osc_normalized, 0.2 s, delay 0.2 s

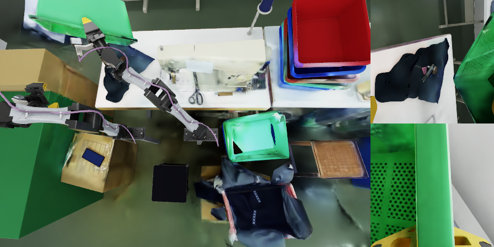R 413 266 437, 72 41 55, -29 -54 79, 11. L 132 481 326, 80 14 -58, 59 -12 80, 93. Camera -116 -205 952, 19 8 -98, 3 -100 -7

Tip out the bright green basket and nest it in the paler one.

[-0.021, -0.304, 0.197, 0.164, 0.125, -0.025, 1.00, 0.000, 0.000, 0.000, 0.000, 0.000, 0.000, -1.00]
